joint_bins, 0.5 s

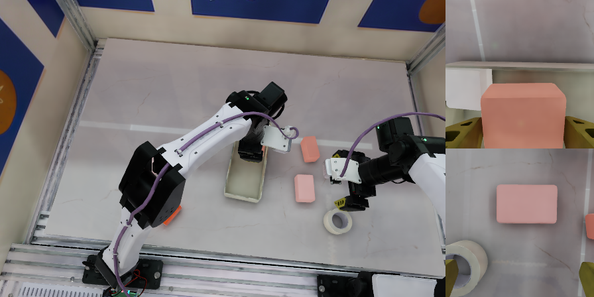R joints 1 89 64 -67 -24 -91, 256 -233 103, -3 41 -91, 100 4 -1, 92. L joints -40 127 111 -60 5 58, 364 -22 77, 12 -21 -97, -98 11 -15, 60. Camera 40 59 802, 38 2 -92, 8 -100 1

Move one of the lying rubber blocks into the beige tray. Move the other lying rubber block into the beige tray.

128 128 128 128 128 128 251 127 136 128 137 128 127 130
